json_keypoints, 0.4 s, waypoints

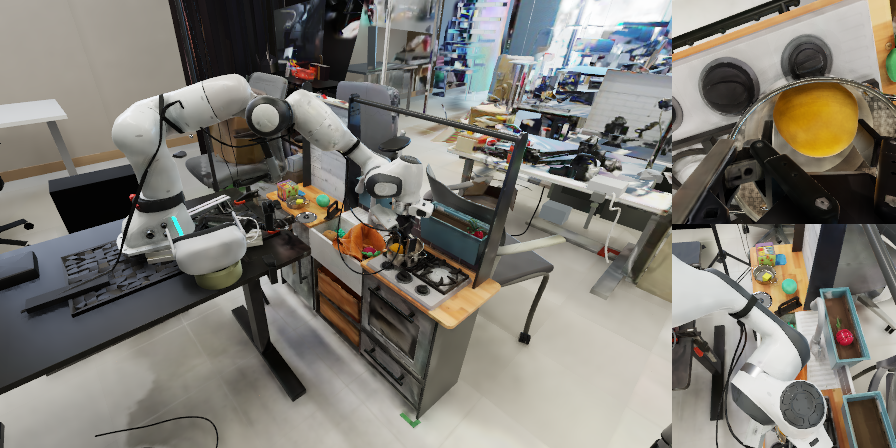R 638 -386 175, 0 -1 -100, 26 96 -1, 69. Camera -124 -1055 890, 50 69 -52, 81 -59 0
{"arm": {"points": [638.6, -385.1, 294.6, 626.6, -428.8, 174.8, 650.1, -342.6, 174.3]}}

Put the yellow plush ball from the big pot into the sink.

{"arm": {"points": [638.8, -385.5, 294.6, 631.9, -409.7, 174.6, 644.9, -361.7, 174.5]}}
